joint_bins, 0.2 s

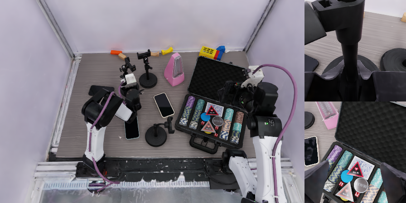R joints -8 40 53 -36 -15 1, 252 -289 289, 91 15 -39, 12 -99 -11, 86. L joints -32 119 43 74 -49 -2, 447 173 90, 96 28 -5, 28 -96 0, 15. Camera -175 18 965, 50 2 -87, -1 -100 -3

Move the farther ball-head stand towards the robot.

128 128 128 128 128 128 255 123 136 134 133 111 127 0
